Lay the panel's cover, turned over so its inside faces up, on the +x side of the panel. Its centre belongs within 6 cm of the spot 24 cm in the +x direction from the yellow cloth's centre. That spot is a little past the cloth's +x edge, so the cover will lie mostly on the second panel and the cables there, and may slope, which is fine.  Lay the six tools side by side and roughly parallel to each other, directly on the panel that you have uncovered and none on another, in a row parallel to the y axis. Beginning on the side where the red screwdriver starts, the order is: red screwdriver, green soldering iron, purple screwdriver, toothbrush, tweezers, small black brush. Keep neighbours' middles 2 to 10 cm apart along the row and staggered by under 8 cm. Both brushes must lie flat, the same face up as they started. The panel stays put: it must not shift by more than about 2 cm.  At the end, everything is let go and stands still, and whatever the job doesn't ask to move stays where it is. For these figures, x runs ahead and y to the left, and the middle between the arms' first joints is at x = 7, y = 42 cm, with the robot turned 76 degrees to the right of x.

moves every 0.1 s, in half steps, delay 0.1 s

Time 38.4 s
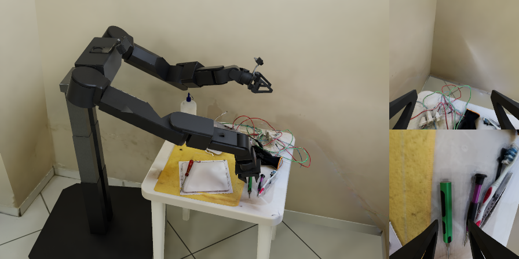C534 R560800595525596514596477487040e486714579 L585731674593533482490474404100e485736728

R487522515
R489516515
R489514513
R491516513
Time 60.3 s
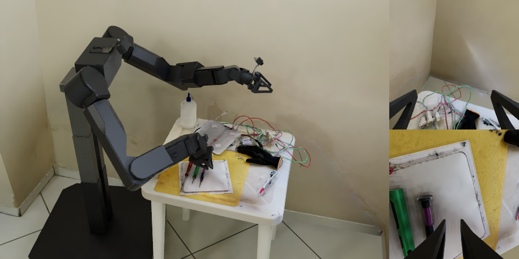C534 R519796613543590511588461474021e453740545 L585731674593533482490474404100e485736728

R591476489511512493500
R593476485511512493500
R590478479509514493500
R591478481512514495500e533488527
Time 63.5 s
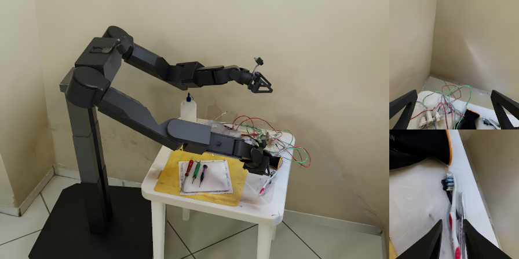C534 R576796604554581521575464444029e483722578 L585731674593533482490474404100e485736728

R498504498
R498504498
R498504498
R498502498
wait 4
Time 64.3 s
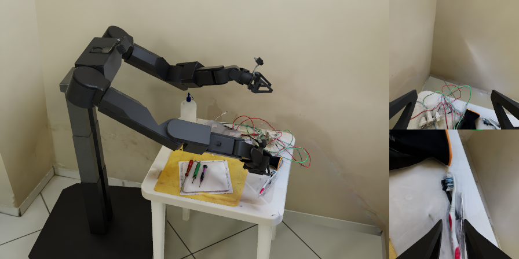C534 R576795604554581521575464444029e483722578 L585731674593533482490474404100e485736728

hold
R498512496496504500500
R497522492494508501500
R494526499498506502500
R492528503498502500500
R496526502498502498500
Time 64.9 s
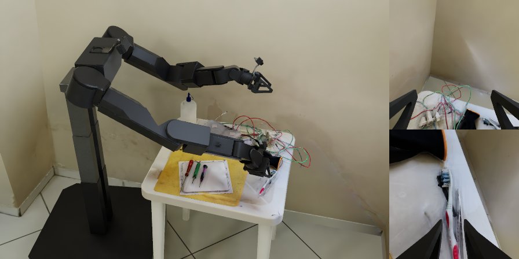C534 R576797601556581517572462442029e483723578 L585731674593533482490474404100e485736728

R496528504498502498500
R494530505496502498500
R494530505496502496500
R493526507
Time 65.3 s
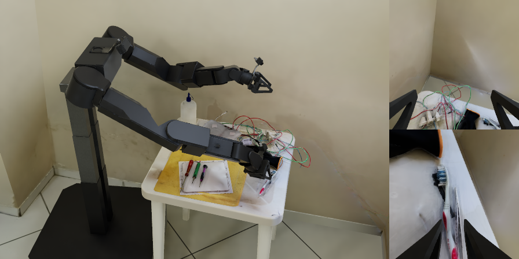C534 R577799600560579515569458441029e483724579 L585731674593533482490474404100e485736728

R491522511
R495512511
R497510508
R497510508
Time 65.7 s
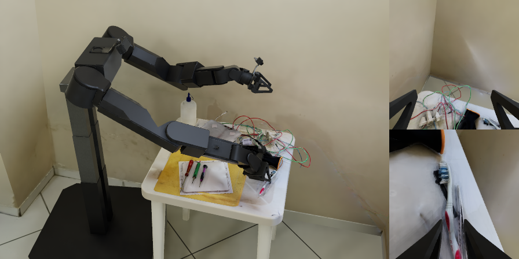C534 R577801600561578515569458441029e482725579 L585731674593533482490474404100e485736728

R497510508
R499504508
hold
hold
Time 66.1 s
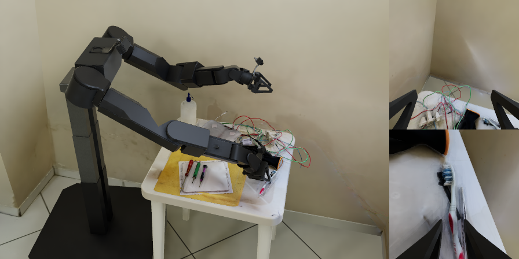C534 R577802602560579515569458442029e483725581 L585731674593533482490474404100e485736728

hold
hold
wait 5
R502502500500500498496
R502504500500502496500
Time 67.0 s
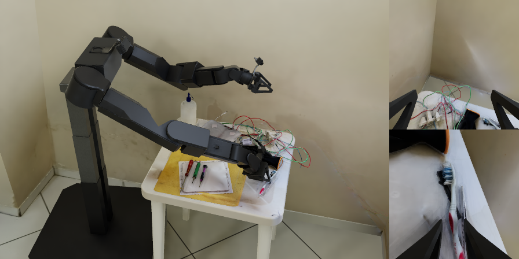C534 R577802601560578515569458442029e483725581 L585731674593533482490474404100e485736728

R502508500500502496491
R500512504500500496493
R498514502498502498491
R498514500500502498494
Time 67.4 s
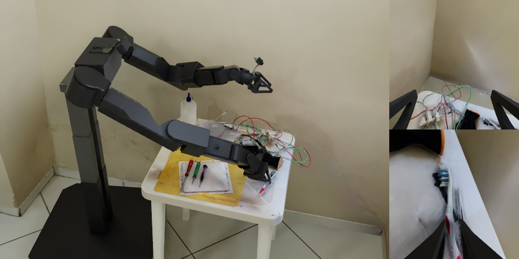C534 R578802601563576513567455441018e483726582 L585731674593533482490474404100e485736728

R496512498
R493510495
R496508498
R498504498
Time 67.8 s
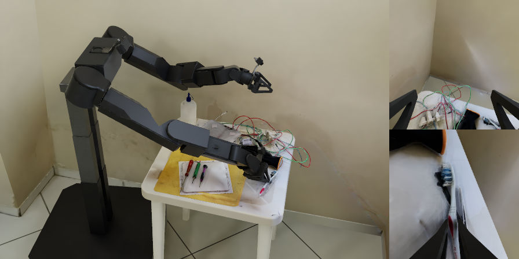C534 R578803601564576513566454441013e483726583 L585731674593533482490474404100e485736728

hold
hold
R498502498
hold
hold
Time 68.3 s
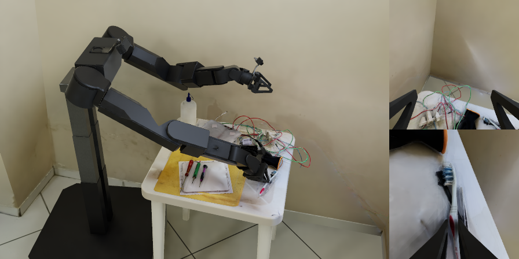C534 R578804602564576513566454441013e483727583 L585731674593533482490474404100e485736728

hold
hold
hold
R500500496
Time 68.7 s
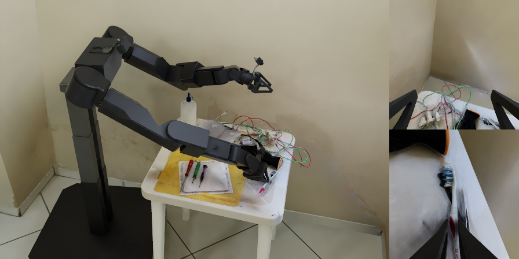C534 R578804602564576513567454441013e483727583 L585731674593533482490474404100e485736728

R500500496
hold
hold
hold
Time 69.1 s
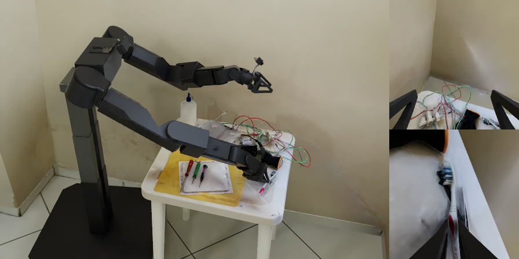C534 R577804602564576513566454441013e482727582 L585731674593533482490474404100e485736728

hold
R502500500500500500487
R502500500500500500487
R502500500500500500491
R502500496500500500491
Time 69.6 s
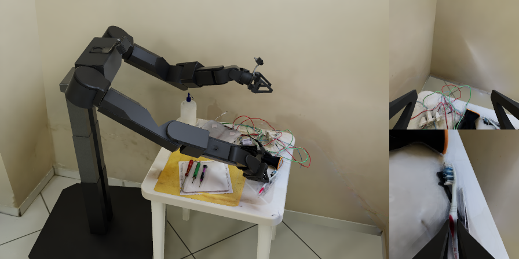C534 R578804602564576513566454441010e482727582 L585731674593533482490474404100e485736728

R500500496498500502491
R500488498
R502476500
R501456506
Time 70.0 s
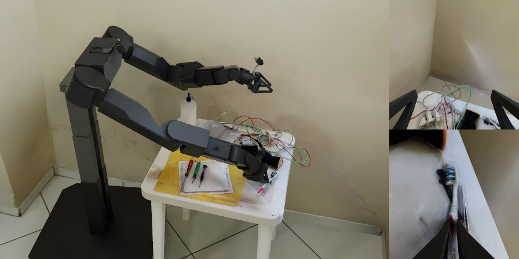C534 R577803601563577511567454442010e482727581 L585731674593533482490474404100e485736728

R501444506506498495491
R472454519508490495491
R441472530508484499491
R445488532510484499491
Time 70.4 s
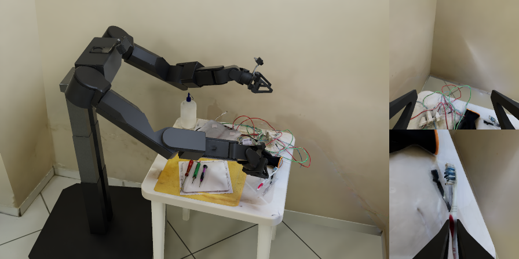C534 R574796599562578511568454443010e478728570 L585731674593533482490474404100e485736728

R445492530508484501491
R441482530508484501491
R433480529510482499491
R424494520506482501491
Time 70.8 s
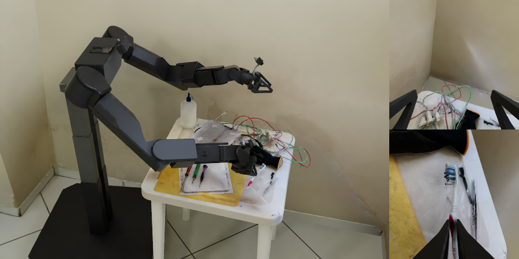C534 R563795603559579519574457448010e470733559 L585731674593533482490474404100e485736728

R420494522506482501491
R424488528508482501491
R424486528508482501491
R424486524506482501491e450520463
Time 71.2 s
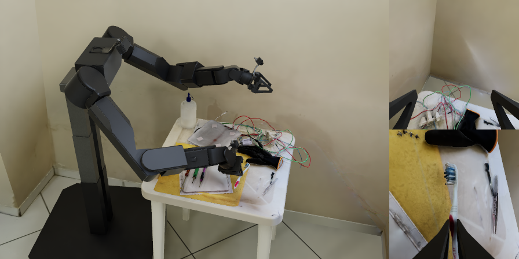C534 R548796605554580526580461455010e461737550 L585731674593533482490474404100e485736728

R424488522506484501491e450518465
R426488522508484501491
R424488520506482501491
R425488518506484501491
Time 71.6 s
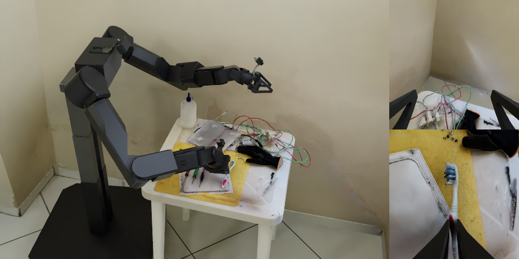C534 R534796607549581533585464462010e453739544 L585731674593533482490474404100e485736728

R426494520506484503491
R434498519504486504491
R445496516504488502491
R453496515504488502491
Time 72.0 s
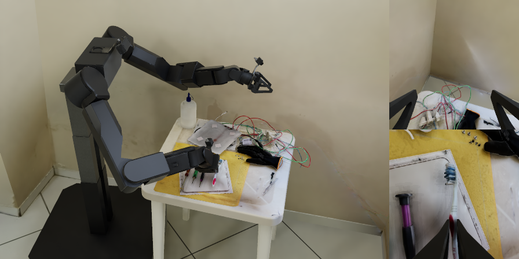C534 R523796609544581538589466469009e447739539 L585731674593533482490474404100e485736728

R467498511502492502491
R479506510
R485512510
R483518510
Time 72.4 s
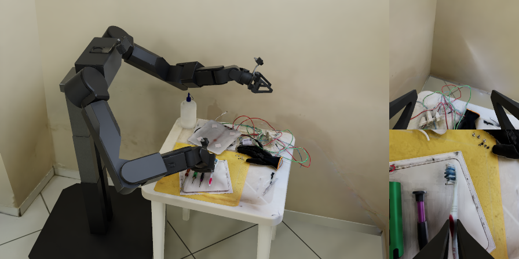C534 R519796610543581540590467471009e445739538 L585731674593533482490474404100e485736728

R486520505
R490518505
R494520503
R494520503
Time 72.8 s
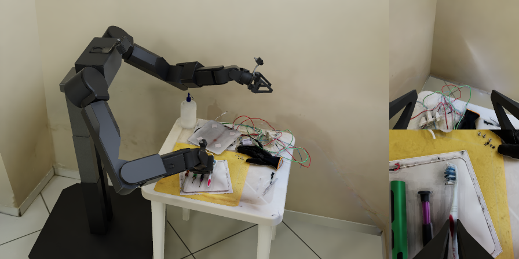C534 R518799610542581541590467472009e445740538 L585731674593533482490474404100e485736728

R493516507
R493512509
R493506511
R493506509
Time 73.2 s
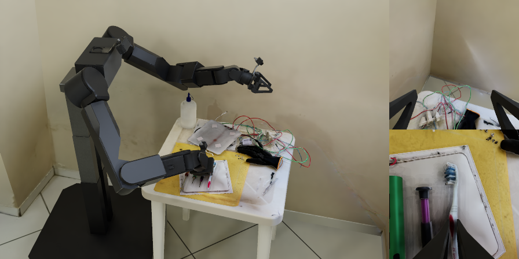C534 R518800609542581540590467472009e444741538 L585731674593533482490474404100e485736728

R493504511
R493504511
R495504511
R497500506
hold
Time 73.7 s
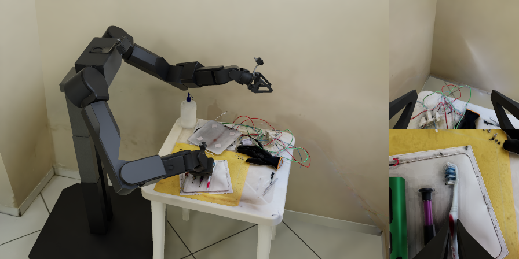C534 R517801610542581541590467472009e444741539 L585731674593533482490474404100e485736728

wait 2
R500500500502500500514
R498500500502500500510
R497490494500500500507
R499476490
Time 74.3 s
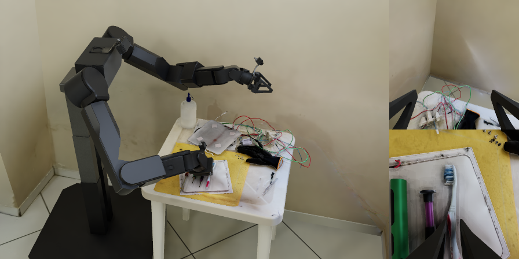C534 R517801611542581541590468472018e444741539 L585731674593533482490474404100e485736728

R501454492
R505440489
R540444482508514497500
R572452477512526497500
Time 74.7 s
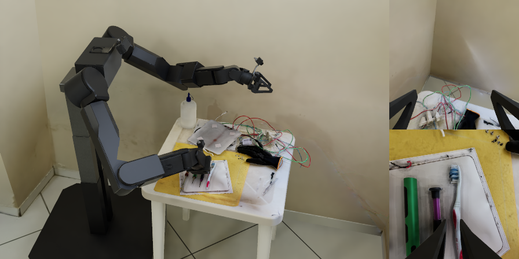C534 R515798610540582541591470471018e444740538 L585731674593533482490474404100e485736728

R591466469514532499507
R594480472514532501507
R570484481510524501505
R570482479510524501505
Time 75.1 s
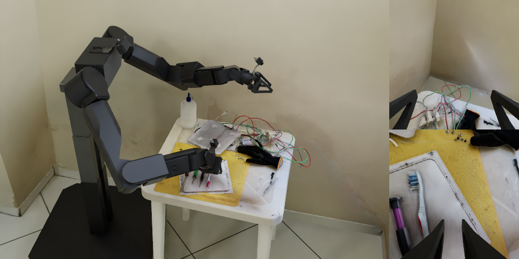C534 R527795606546580539584474453023e446741540 L585731674593533482490474404100e485736728

R582482474512528501505
R574480478510524499500
R574478478512524499505
R580480476514528501505
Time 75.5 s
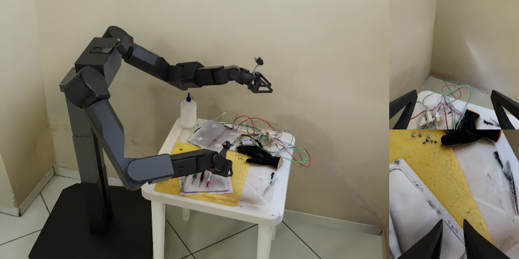C534 R538795603550578536577479439028e451742544 L585731674593533482490474404100e485736728

R570482477510524501500
R572478479512524501505e531500531
R580482474514530501505e534500537
R570484477512526501500
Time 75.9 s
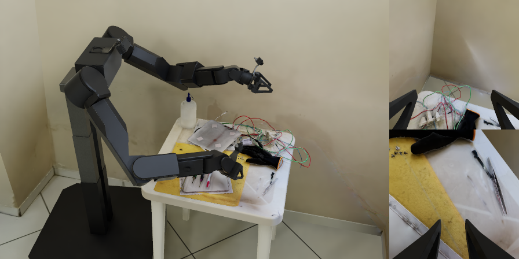C534 R549795600554577533566485426034e455742549 L585731674593533482490474404100e485736728

R570484477510520499500
R576488472510522499500
R576492472510522501500
R564492479508516501500
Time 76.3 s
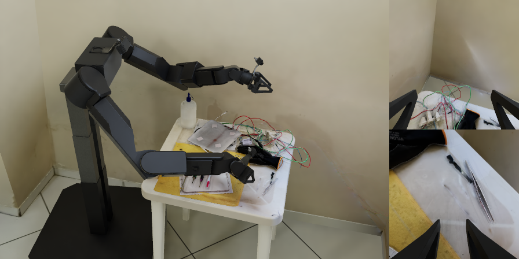C534 R561796596558576529555490417035e462741556 L585731674593533482490474404100e485736728

R552496477506514501500
R544496477506512499500
R534494482504508500500
R531492487502508500500
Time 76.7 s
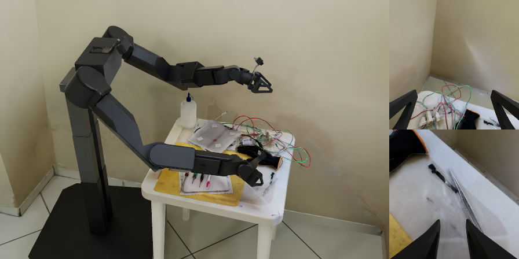C534 R568798594559576528549494413035e469737562 L585731674593533482490474404100e485736728

R529488489502506498500
R527486493502504498500
R527488489
R527488489500504500500
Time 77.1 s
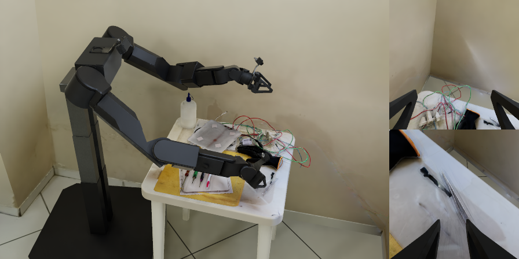C534 R571799593560575528547496412035e472735565 L585731674593533482490474404100e485736728

R525488489
R519486494
R511486493
R510486495
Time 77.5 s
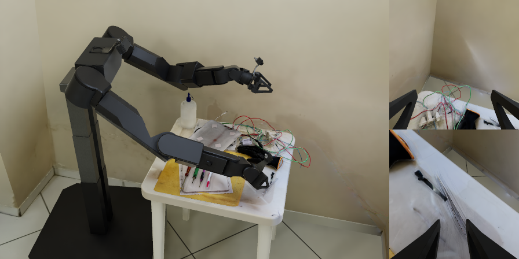C534 R574800592559576527545496411035e476731569 L585731674593533482490474404100e485736728

R512484495
R510484495
R510484497
R508486499
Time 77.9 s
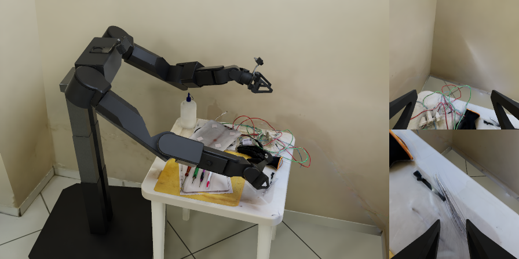C534 R574799591560576527545496411035e476731569 L585731674593533482490474404100e485736728

R506492499
R504494500
R500500500
hold
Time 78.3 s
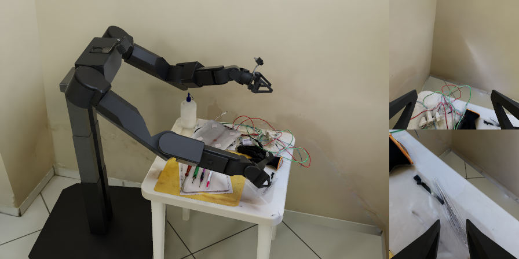C534 R575797591560575527545496411035e477730569 L585731674593533482490474404100e485736728

hold
R500514498501502494500
R500522496501502490500
R491532495501502494500
R488538497500502498500
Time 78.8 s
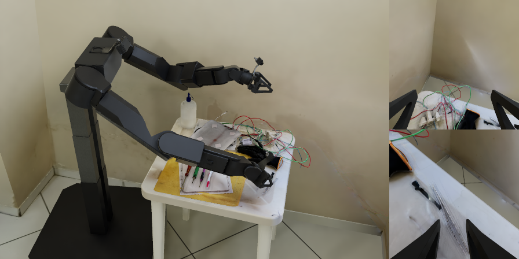C534 R577796591566570527544493411035e477730569 L585731674593533482490474404100e485736728

R484544498496504502500
R486542499496504502500
R486538503498504500500
R486538499498506500500
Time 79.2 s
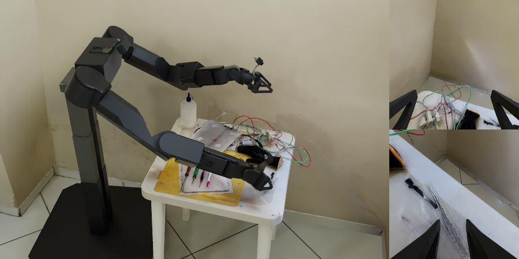C534 R578799590568569524542490410035e477731570 L585731674593533482490474404100e485736728

R484534504
R487528507
R491520507
R490516503
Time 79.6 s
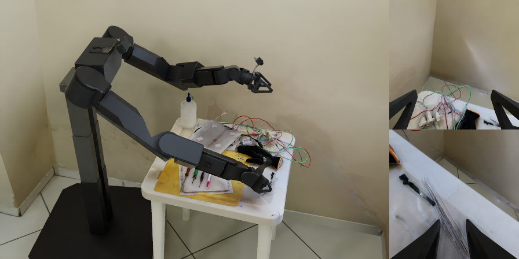C534 R577802589569568522540489409035e476732571 L585731674593533482490474404100e485736728

R492512501
R494510501
R492510501
R494510501
R494508501
R498504498
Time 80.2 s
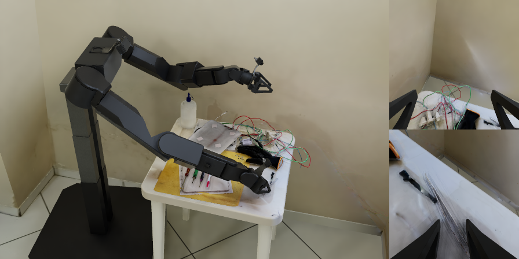C534 R576804590569569522540490409035e476733572 L585731674593533482490474404100e485736728

hold
hold
R500500500500500500465
R500500500500500500465
R500500500500500500479
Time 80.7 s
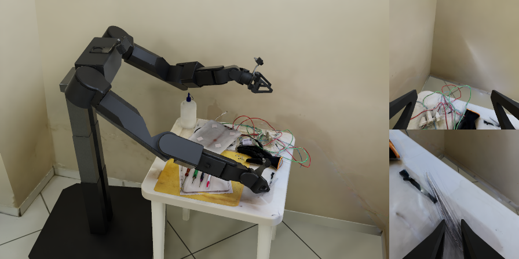C534 R576804590569569522540490409015e476733572 L585731674593533482490474404100e485736728

R498502498500500500491
R498500500500500500491
R498502500500500500491
R496504504
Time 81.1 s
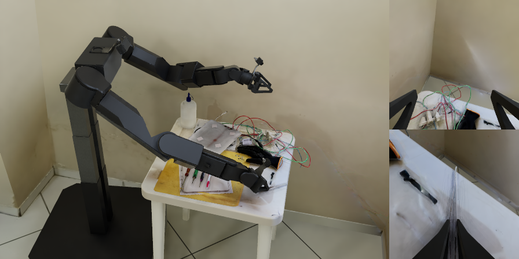C534 R576804590569569522540490409010e476733572 L585731674593533482490474404100e485736728

R494506505500496500491
R489506511498490502491
R485506510496488504491
R480504516496482504491
